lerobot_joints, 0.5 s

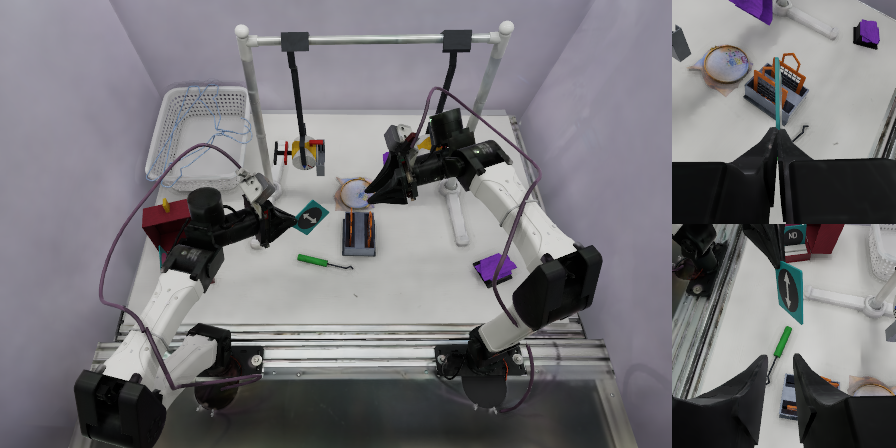R joints 20 90 87 -47 -70 -49, 275 -41 291, -13 96 -26, 99 13 1, 23. L joints -14 51 39 -6 44 3, 248 126 235, 50 -84 -21, -83 -54 17, 3. Camera -177 35 956, 50 0 -87, 0 -100 0
{"right_j1.pos": 19.9, "right_j2.pos": 89.8, "right_j3.pos": 87.0, "right_j4.pos": -47.3, "right_j5.pos": -70.2, "right_j6.pos": -49.1, "right_grip.pos": 27, "left_j1.pos": -13.5, "left_j2.pos": 50.5, "left_j3.pos": 38.6, "left_j4.pos": -5.6, "left_j5.pos": 44.3, "left_j6.pos": 2.9, "left_grip.pos": 3}

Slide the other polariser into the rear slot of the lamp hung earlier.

{"right_j1.pos": 20.3, "right_j2.pos": 87.5, "right_j3.pos": 86.0, "right_j4.pos": -44.4, "right_j5.pos": -71.9, "right_j6.pos": -45.4, "right_grip.pos": 26, "left_j1.pos": -17.6, "left_j2.pos": 60.5, "left_j3.pos": 40.4, "left_j4.pos": 13.4, "left_j5.pos": 57.6, "left_j6.pos": 4.6, "left_grip.pos": 0}
